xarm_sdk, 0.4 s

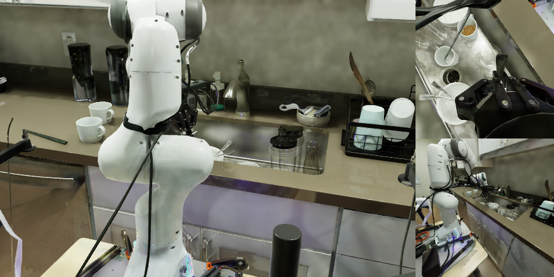R 488 107 30, -18 -40 -90, -86 50 -5, 13. Camera -741 -364 604, 87 28 -40, 31 -95 0
arm.set_servo_cartesian([488.0, 106.8, 30.5, -176.8, -26.0, -121.7])
arm.set_gripper_position(127)

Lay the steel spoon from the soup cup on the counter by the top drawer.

arm.set_servo_cartesian([452.6, 51.8, 56.1, -175.3, -18.3, -132.5])
arm.set_gripper_position(2)
